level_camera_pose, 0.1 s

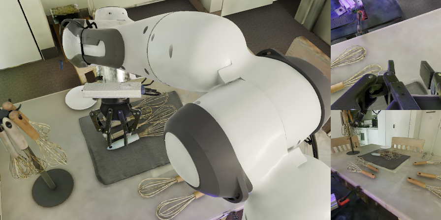R -131 676 440, 1 82 -58, -100 1 0, 41. Camera 958, 0 77 63, 100 0 0
R467669360501582442400501500041

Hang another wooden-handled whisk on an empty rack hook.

R475674362516586451403504476041
